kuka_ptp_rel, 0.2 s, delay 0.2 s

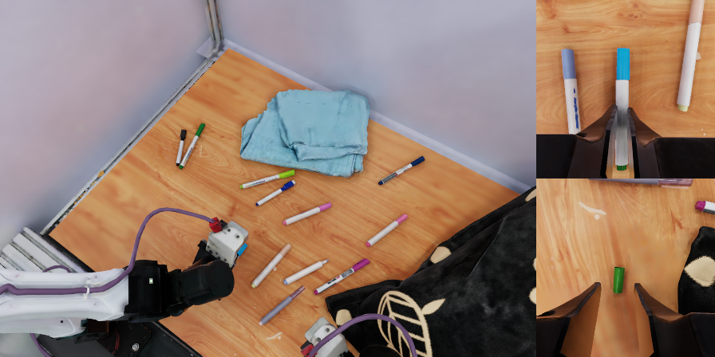R joints 39 70 26 -8 -24 -27, 171 -91 44, 16 68 -72, 97 -25 -2, 33. L joints -47 72 22 -3 -28 -34, 221 159 27, 69 -6 -72, -6 -100 2, 12. Camera 148 2 772, 36 24 -90, 54 -84 -1

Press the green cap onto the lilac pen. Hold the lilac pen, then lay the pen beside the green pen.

R: GRIP(31.7)
L: PTP_REL {A1 0.09, A2 -0.26, A3 -0.06, A4 0.13, A5 0.04, A6 0.03}
L: GRIP(0.0)
